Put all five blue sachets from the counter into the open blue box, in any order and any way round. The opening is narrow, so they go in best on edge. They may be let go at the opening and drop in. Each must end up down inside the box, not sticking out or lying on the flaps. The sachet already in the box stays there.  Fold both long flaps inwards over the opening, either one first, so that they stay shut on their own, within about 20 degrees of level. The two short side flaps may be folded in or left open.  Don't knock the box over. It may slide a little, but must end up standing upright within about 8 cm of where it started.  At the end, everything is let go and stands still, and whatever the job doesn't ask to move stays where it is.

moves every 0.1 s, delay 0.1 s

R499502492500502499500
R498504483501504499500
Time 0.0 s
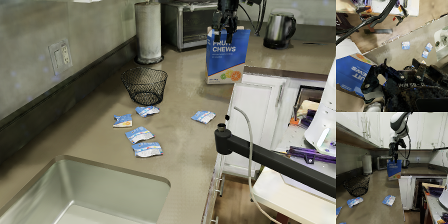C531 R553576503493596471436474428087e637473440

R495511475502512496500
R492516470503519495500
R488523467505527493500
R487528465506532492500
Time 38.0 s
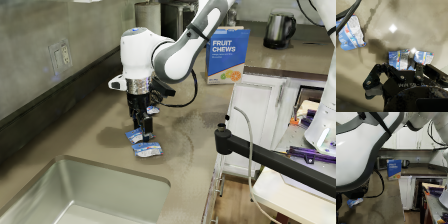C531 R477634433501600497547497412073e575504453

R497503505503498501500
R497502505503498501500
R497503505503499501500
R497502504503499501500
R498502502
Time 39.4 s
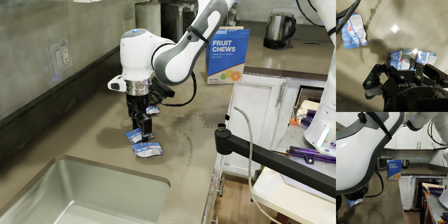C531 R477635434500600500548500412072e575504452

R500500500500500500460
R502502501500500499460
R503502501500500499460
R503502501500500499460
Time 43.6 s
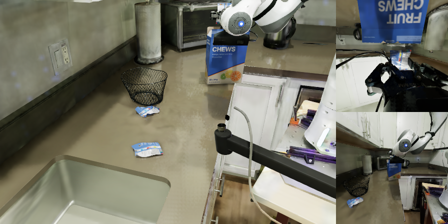C531 R561554549506511599400500506058e637473435

R498498508
R498498506
R499498505
R500497504
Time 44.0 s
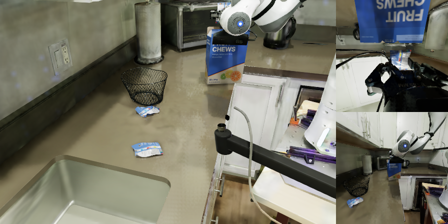C531 R560554550507511599400500507058e637473436

R500497504
R500498504
R500499502
hold
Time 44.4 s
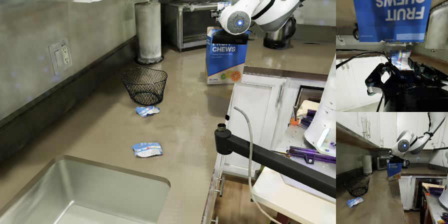C531 R560553551507511599400499507058e636473436

hold
hold
hold
hold
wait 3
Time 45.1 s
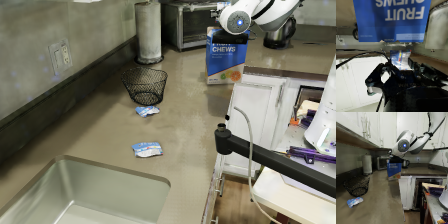C531 R560553551506511599400500507058e636473436

hold
R500505499
R500510498
R500519498
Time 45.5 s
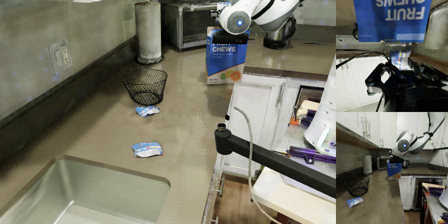C531 R560554551506511599400500506058e635473436

R501526498
R502527499
R502526499
R503516499503501502490
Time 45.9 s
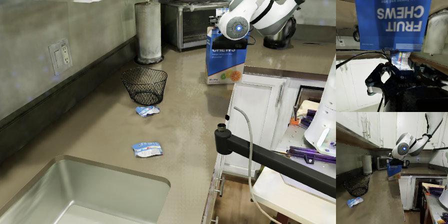C531 R560562550506513599400502506058e632473439

R503508499503501502490
R503501499504501502529
R503497499504501503529
R503496499504501503529
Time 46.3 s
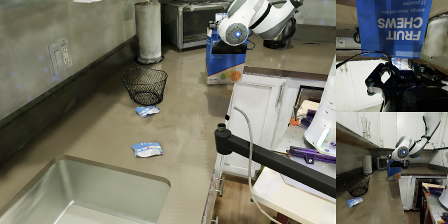C531 R560565550506513599400503506061e629473440

R502496498503501503522
R502498498502501502514
R502500498501501501506
R502501498
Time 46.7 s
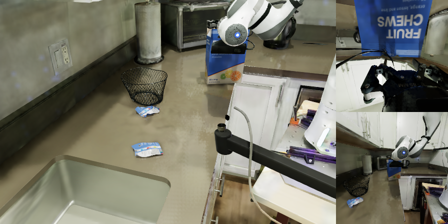C531 R560563551507511599400500507087e629473440

R501501498
R500501498
hold
hold
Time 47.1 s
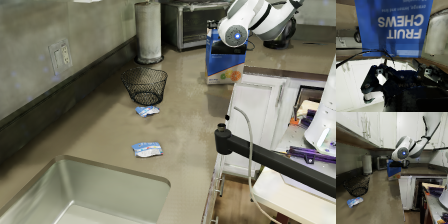C531 R560564550507510599400500507087e629473440

hold
hold
hold
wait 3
R501499494
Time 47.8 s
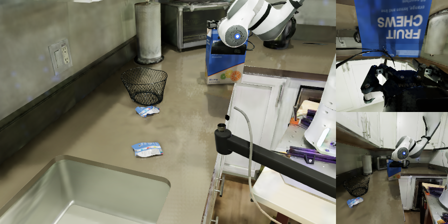C531 R560564550507510599400500507087e629473440

R501497488
R498497475498499498500
R496496464497498496500
R487501445490496489500
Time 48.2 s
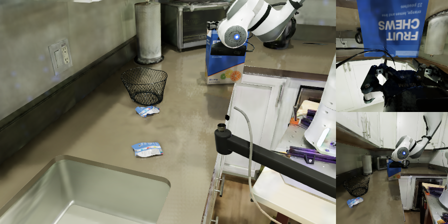C531 R559565545508512599400500508087e630473439

R479505431485495482500
R469512423479492477500
R462518422476488474500
R459523425473485474500
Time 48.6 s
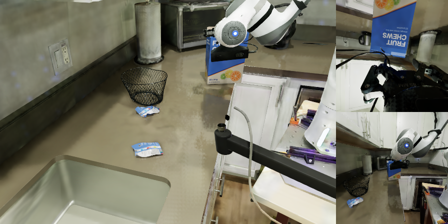C531 R552570524508528596402520502087e634473435

R456525428472483474500
R452526430472481474500
R450526430473479475500
R447528430473477476500
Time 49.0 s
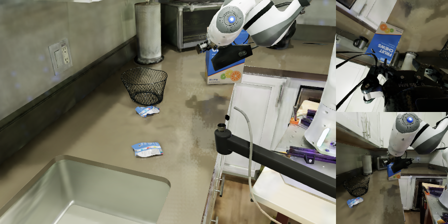C531 R543577503504549587410540482087e635473433

R446531430473476477500
R444533430473474479500
R443533430473472480500
R442533430473470483500
